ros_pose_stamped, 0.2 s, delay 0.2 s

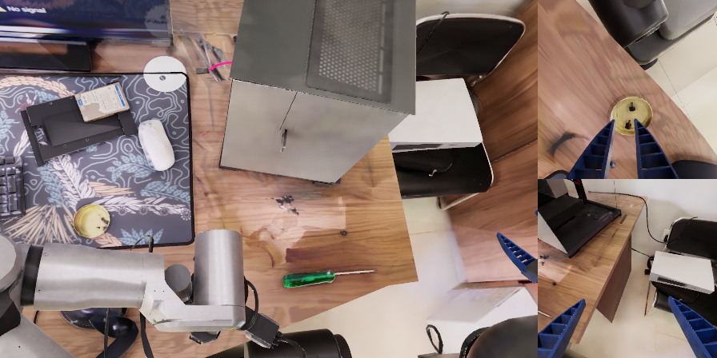R 237 -421 203, 76 29 -58, 34 -94 -2, 102. L 143 165 58, -19 0 -98, -84 51 16, 23. Camera 169 191 866, 28 -19 -94, -11 -98 16
right_pose: {position: {x: 0.2373, y: -0.4215, z: 0.2025}, orientation: {x: -0.875, y: -0.149, z: -0.452, w: 0.089}}
right_gripper: {position: 0.1022}
left_pose: {position: {x: 0.1428, y: 0.1651, z: 0.0581}, orientation: {x: 0.493, y: -0.865, z: -0.046, w: 0.083}}
left_gripper: {position: 0.0231}

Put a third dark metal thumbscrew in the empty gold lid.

left_pose: {position: {x: 0.2215, y: 0.2486, z: 0.0338}, orientation: {x: 0.686, y: -0.727, z: 0.001, w: 0.002}}
left_gripper: {position: 0.0235}
